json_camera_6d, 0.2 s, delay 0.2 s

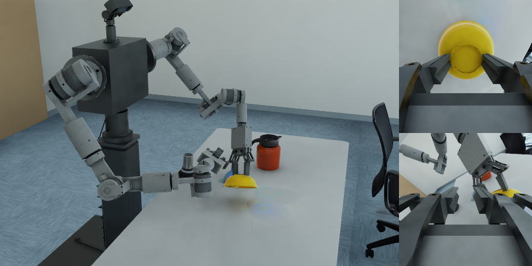R 78 99 1906, 21 -7 98, 82 55 -14, 30. L 179 177 2007, -3 98 -17, 62 -12 -78, 57. Camera 976, 0 -94 -34
{"right": {"position": [0.078, 0.099, 1.906], "rotation": [0.530, -0.831, -0.169, 0.823, 0.552, -0.136], "gripper": 0.030}, "left": {"position": [0.179, 0.177, 2.007], "rotation": [0.785, 0.128, 0.606, 0.618, -0.117, -0.777], "gripper": 0.057}}

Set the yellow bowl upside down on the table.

{"right": {"position": [0.078, 0.099, 1.906], "rotation": [0.530, -0.831, -0.170, 0.822, 0.552, -0.136], "gripper": 0.031}, "left": {"position": [0.174, 0.209, 2.010], "rotation": [0.811, -0.138, 0.568, 0.585, 0.202, -0.786], "gripper": 0.016}}
